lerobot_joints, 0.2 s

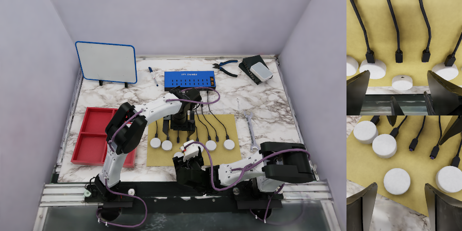R joints 86 91 30 16 55 39, 136 -1 59, 83 37 -42, 41 -91 1, 73. L joints -47 120 93 -60 -2 -46, 250 16 55, 5 1 -100, -2 -100 -1, 86. Camera -162 41 962, 49 0 -87, -1 -100 0
{"right_j1.pos": 86.2, "right_j2.pos": 90.9, "right_j3.pos": 30.1, "right_j4.pos": 15.7, "right_j5.pos": 54.7, "right_j6.pos": 38.6, "right_grip.pos": 84, "left_j1.pos": -46.8, "left_j2.pos": 120.2, "left_j3.pos": 92.5, "left_j4.pos": -60.2, "left_j5.pos": -1.7, "left_j6.pos": -45.6, "left_grip.pos": 99}

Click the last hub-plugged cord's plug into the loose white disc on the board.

{"right_j1.pos": 85.0, "right_j2.pos": 92.7, "right_j3.pos": 29.7, "right_j4.pos": 19.8, "right_j5.pos": 53.2, "right_j6.pos": 36.1, "right_grip.pos": 84, "left_j1.pos": -47.0, "left_j2.pos": 120.1, "left_j3.pos": 91.5, "left_j4.pos": -59.5, "left_j5.pos": -2.0, "left_j6.pos": -45.8, "left_grip.pos": 71}
